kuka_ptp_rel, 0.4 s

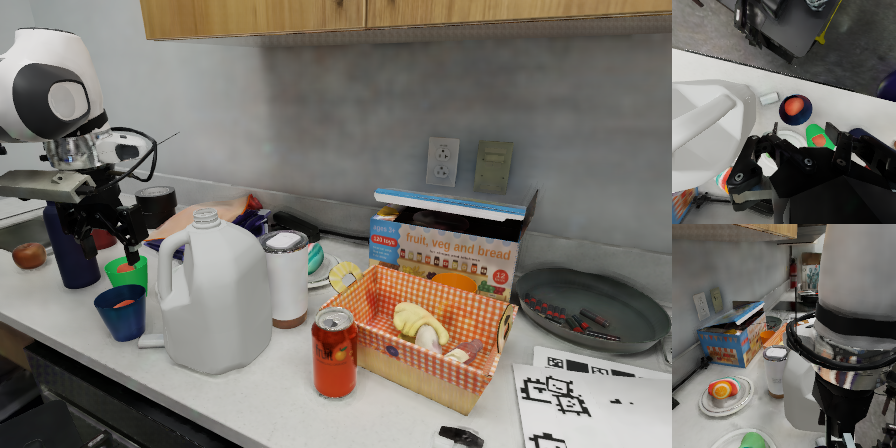R joints 34 -4 12 -146 2 145 16, 319 340 147, 3 4 -100, -52 86 2, 83. Camera 178 -348 448, 64 67 -38, 72 -70 -1

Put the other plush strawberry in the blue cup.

PTP_REL {A1 0.12, A2 -1.97, A3 -0.79, A4 1.29, A5 1.79, A6 -3.58, A7 -1.52}
GRIP(88.0)
